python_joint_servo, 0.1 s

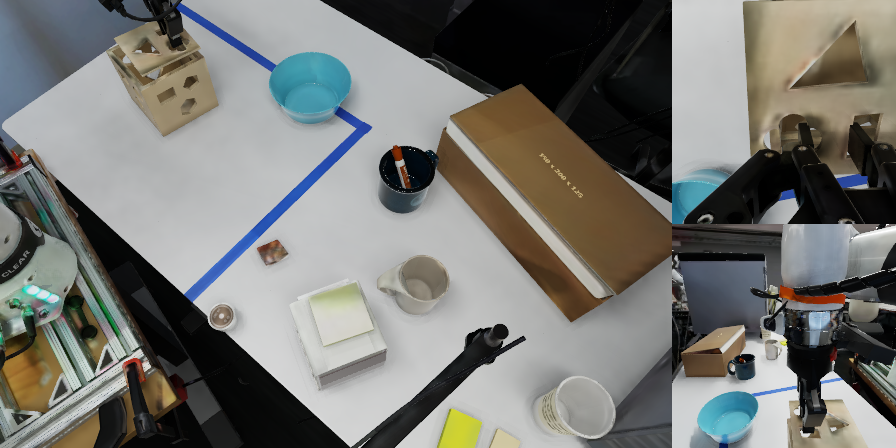R joints 13 5 16 -140 -4 144 33, 425 237 184, 0 -1 -100, 2 100 -1, 32. Camera 219 -544 842, 28 36 -89, 79 -61 0
arm.servo_j([0.234, 0.081, 0.274, -2.436, -0.076, 2.521, 0.580])
arm.gripper.move(0.032)

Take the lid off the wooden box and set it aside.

arm.servo_j([0.133, -0.035, 0.190, -2.573, -0.008, 2.553, 0.496])
arm.gripper.move(0.000)
